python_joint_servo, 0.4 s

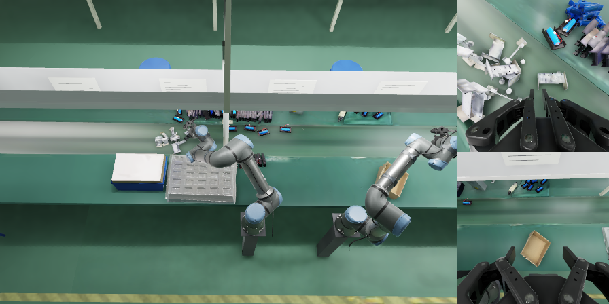R joints -133 -78 -84 -88 109 -40, 307 -655 510, 46 1 -89, 0 -100 -1, 87. L joints -46 -134 -92 -10 91 -2, 664 767 30, 40 40 -83, 71 -70 1, 18. Camera -759 472 2286, 50 0 -87, 1 -100 1
right.servo_j([-2.319, -1.355, -1.463, -1.536, 1.903, -0.695])
right.gripper.move(0.087)
left.servo_j([-0.807, -2.338, -1.606, -0.173, 1.583, -0.039])
left.gripper.move(0.018)

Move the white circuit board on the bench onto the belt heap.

left.servo_j([-0.794, -2.276, -1.627, -0.222, 1.575, -0.020])
